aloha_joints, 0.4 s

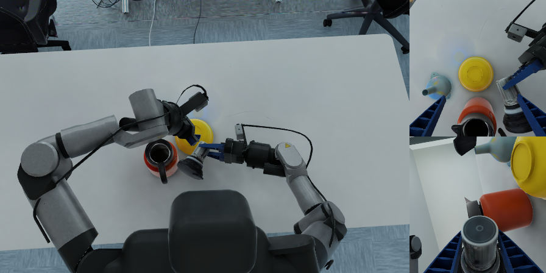R joints -25 -36 31 -66 44 -59 76, 380 -26 142, 22 97 -11, -17 -8 -98, 46. L joints -90 54 -69 -104 -95 -65 -109, 430 21 272, 28 -33 -90, -80 -60 -3, 100. Camera 36 -15 1363, 31 -1 -95, -4 -100 0
[-1.579, 0.948, -1.212, -1.812, -1.659, -1.132, -1.902, 0.99, -0.438, -0.628, 0.535, -1.159, 0.766, -1.030, 1.329, 0.46]

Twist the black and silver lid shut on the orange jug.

[-1.472, 1.076, -1.200, -1.995, -1.737, -0.984, -1.833, 1.00, -0.419, -0.638, 0.538, -1.190, 0.743, -0.969, 1.620, 0.20]
